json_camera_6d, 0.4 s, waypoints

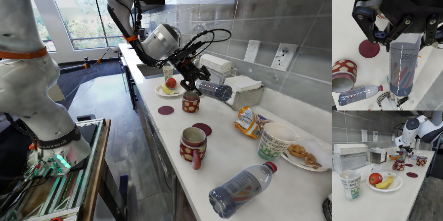R 176 -92 587, 61 77 -19, 79 -58 19, 64. Camera 412, -4 -83 -56
{"arm": {"position": [0.176, -0.092, 0.587], "rotation": [-0.035, 0.262, 0.964, 0.790, -0.584, 0.187], "gripper": 0.064}}

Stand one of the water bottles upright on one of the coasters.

{"arm": {"position": [0.175, -0.112, 0.563], "rotation": [0.465, -0.051, 0.884, 0.667, -0.636, -0.388], "gripper": 0.024}}
